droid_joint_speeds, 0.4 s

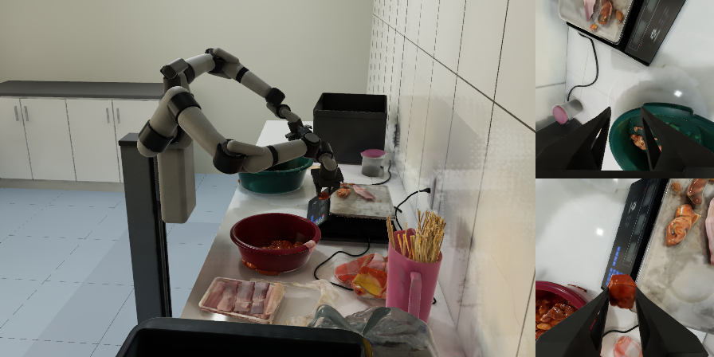R joints -53 28 -49 -91 -6 26 -80, 503 -8 160, -11 37 -92, 96 28 0, 37. L joints -98 68 -104 -99 37 28 -29, 428 331 209, 39 -1 -92, -85 -38 -36, 44. Camera 497 -1749 847, -10 93 -34, 99 11 0

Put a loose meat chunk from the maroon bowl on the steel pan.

[-0.12, -0.55, 0.08, 0.79, -0.16, -0.25, -0.05, 0.61, 0.00, 0.00, 0.00, 0.00, 0.00, 0.00, 0.00, 0.49]
